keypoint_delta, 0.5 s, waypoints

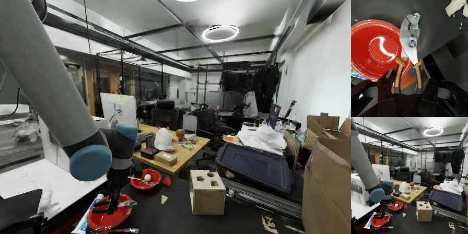R -232 415 414, -22 97 -12, 40 -2 -92, 47. Camera 556, 0 19 98, 100 -2 0

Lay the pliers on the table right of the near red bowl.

R562564455546504484513508558
